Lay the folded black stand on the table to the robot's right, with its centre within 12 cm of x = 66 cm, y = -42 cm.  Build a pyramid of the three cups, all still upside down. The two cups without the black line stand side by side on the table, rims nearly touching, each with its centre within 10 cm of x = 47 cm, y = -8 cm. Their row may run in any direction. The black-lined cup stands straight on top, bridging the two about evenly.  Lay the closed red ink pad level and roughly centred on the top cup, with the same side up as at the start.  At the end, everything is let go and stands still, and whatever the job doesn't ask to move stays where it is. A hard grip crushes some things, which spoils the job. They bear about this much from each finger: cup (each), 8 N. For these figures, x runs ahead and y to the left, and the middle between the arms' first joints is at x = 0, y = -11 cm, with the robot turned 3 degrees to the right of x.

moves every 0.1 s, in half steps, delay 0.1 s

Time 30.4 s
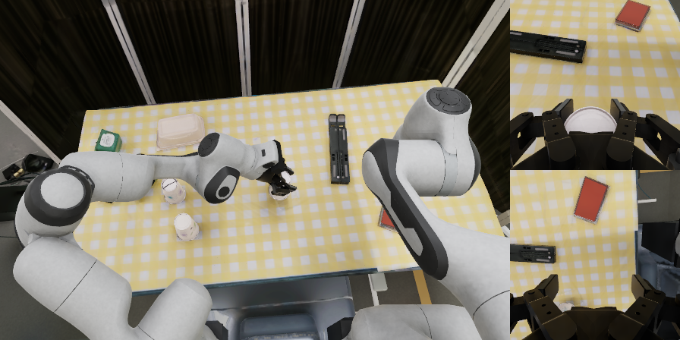C561 R576704350499600502499502400085e575621230 L522755380568573506509500400047e398662317

L460516523503506492500
L472512518503506492500
L487520511501506490500
L502526504501506490500
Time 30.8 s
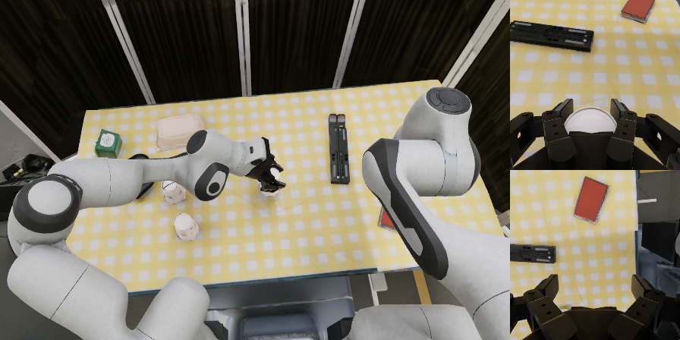C561 R576704350499600502499502400085e575621230 L515757384568573506509500400047e393666315

L508532499501506492500
L510536497501504492500
L512534499502504494500
L514528501502504494500
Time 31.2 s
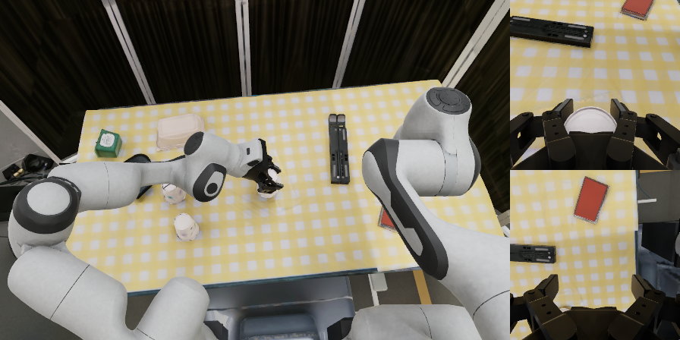C561 R576704350499600502499502400085e575621230 L515760383568573505508498400047e392668315

L516524505504504494500
L515524507507504493500
L515528507507504493500
L514524505507504493500
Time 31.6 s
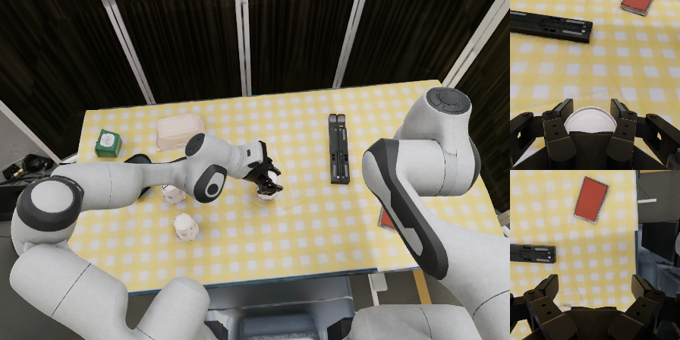C561 R576704350499600502499502400085e575621230 L515763383568573504508498400047e393669316

L514520505505502492500
L516514505507502493500
L514510505507502493500
L514510505507504493500
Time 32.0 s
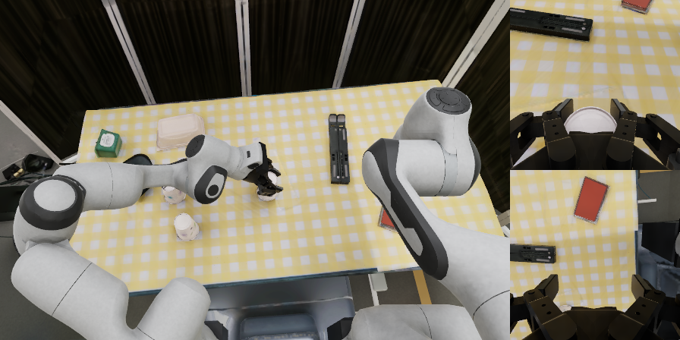C561 R576704350499600502499502400085e575621230 L515764383568573504508498400047e393670317

L514510503506504494500
L512508503504502494500
L510506503
L506504502
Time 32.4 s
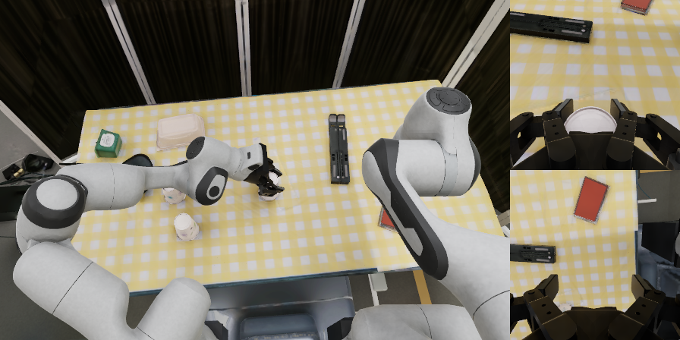C561 R576704350499600502499502400085e575621230 L516765383570571504507499400047e393672318

hold
hold
L496500500
L496500500
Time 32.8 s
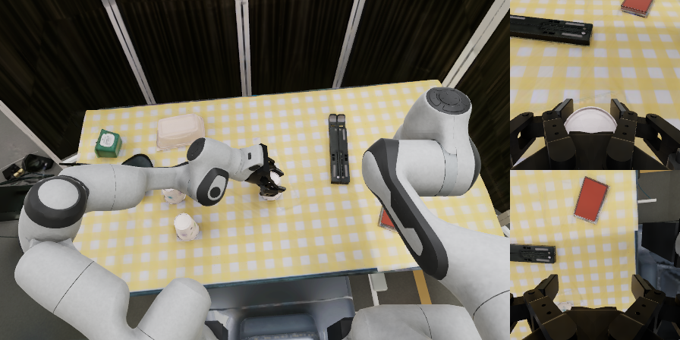C561 R576704350499600502499502400085e575621230 L517765384571570505507500400047e393674318

L496500500
L496500500
L496500500
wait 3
L496500498500500502538
L496500498500500502538
L496500498500500502537
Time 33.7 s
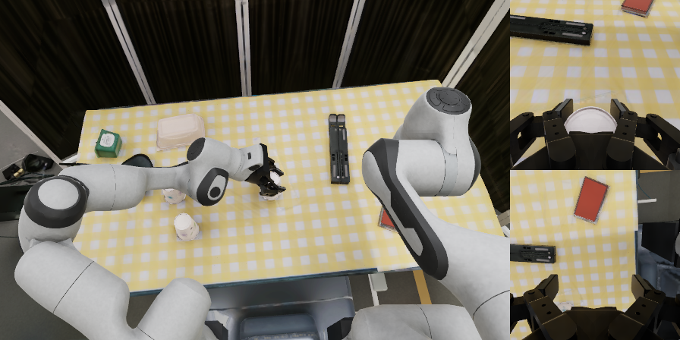C561 R576704350499600502499502400085e575621230 L517765384571570505507500400059e393674318

L496500498500500502526
L498498498500500502514
L498498498
L498498498
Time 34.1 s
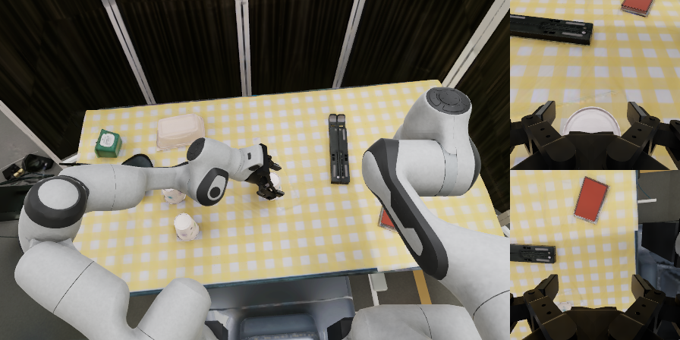C561 R576704350499600502499502400085e575621230 L517765384571570505507500400085e393673318

L498498498
L498498498
hold
hold
L502500496
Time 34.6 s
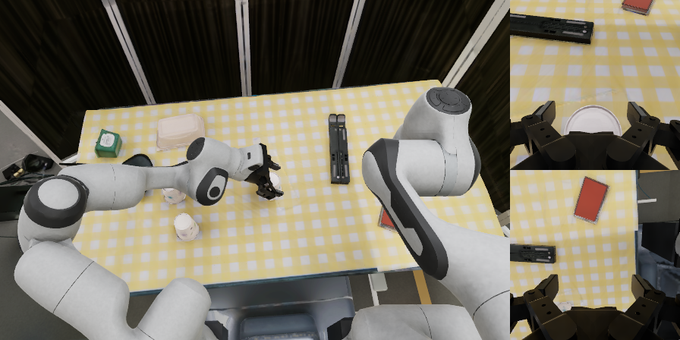C561 R576704350499600502499502400085e575621230 L516765384570571505507501400085e393673318

L502500496
L486470495
L470442496
L443420489
L417412479
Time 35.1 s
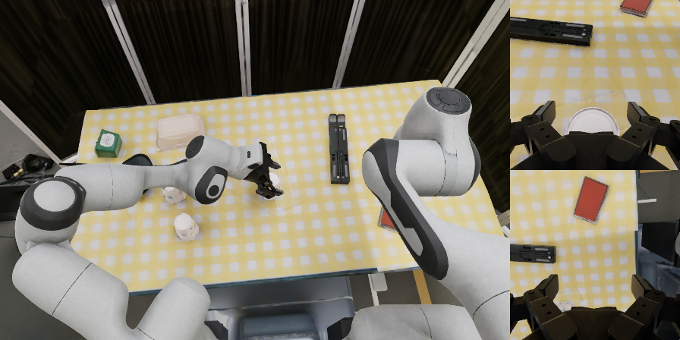C561 R576704350499600502499502400085e575621230 L515760384570571505506501400085e390671313

L402438466
L399466454
L406486448
L414494447498502494500
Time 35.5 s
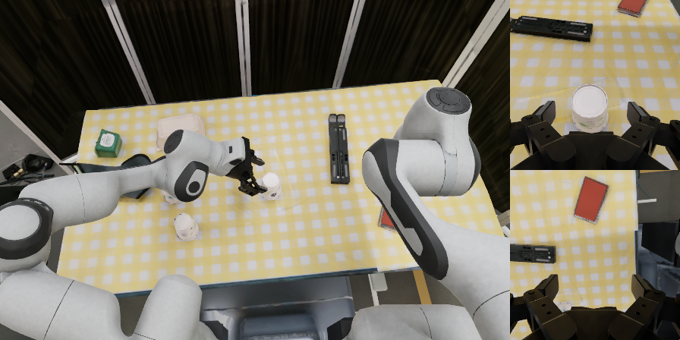C561 R576704350499600502499502400085e575621230 L499753380568573506508501400085e382668299

L420492449499504492500
L421488454501504492500
L421486456501504490500
L421484458501502490500
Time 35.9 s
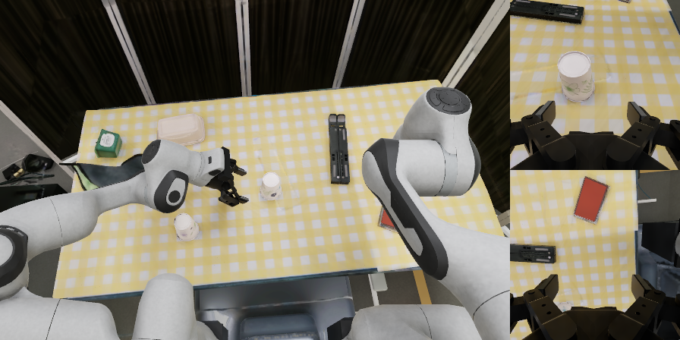C561 R576704350499600502499502400085e575621230 L485755372567574505507500400085e376667285

L423482458503502488500
L423482458503502488500
L425480458503502486500
L427478460503502486500
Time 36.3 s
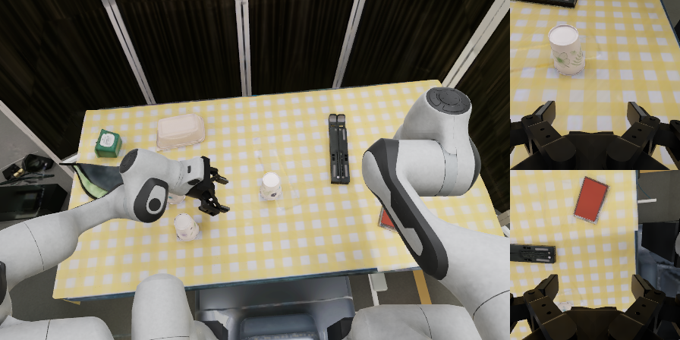C561 R576704350499600502499502400085e575621230 L471756365566575504508498400085e374667270

L429476462505502486500
L429476464505502484500
L431474464505502484500
L430474466507502485500
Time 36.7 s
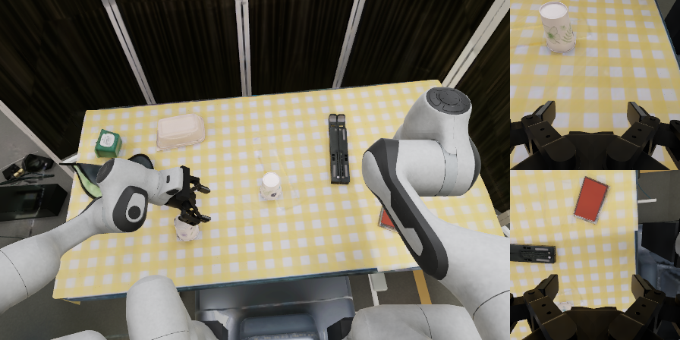C561 R576704350499600502499502400085e575621230 L458757358565576503507497400085e374666256

L430472468507502485500
L438472471507502483500
L459470483509502483500
L467470489509502483500
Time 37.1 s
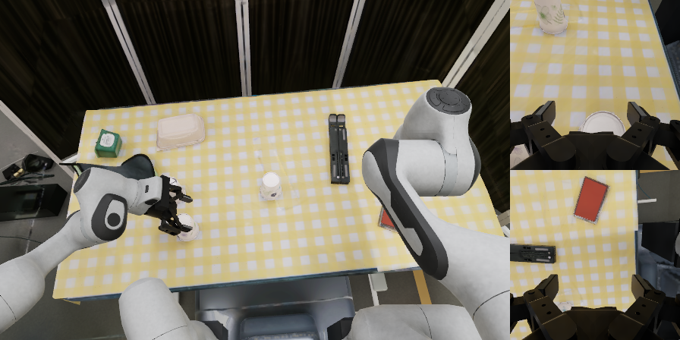C561 R576704350499600502499502400085e575621230 L445758352565576502508496400085e376666244

L474470496509502483500
L478470498509502485500
L480470500509502485500
L482470505509502485500
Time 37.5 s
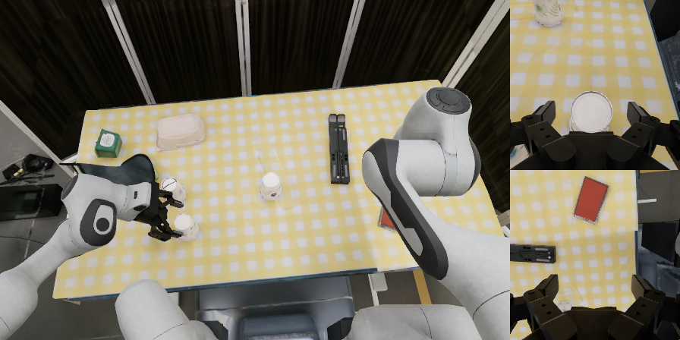C561 R576704350499600502499502400085e575621230 L440758348565576502507496400085e378666239

L483472507511502485500
L485472509511502485500
L487472509511502485500
L489472509509502485500
